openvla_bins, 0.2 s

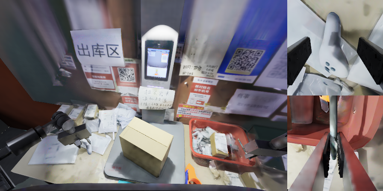R 611 356 797, -11 64 76, 99 13 3, 8. L -399 329 922, 11 70 71, -92 34 -18, 62. Base. Camera 924, 0 -73 -68

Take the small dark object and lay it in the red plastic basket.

136 115 149 122 126 123 0 129 129 131 128 128 128 169 128 128 128
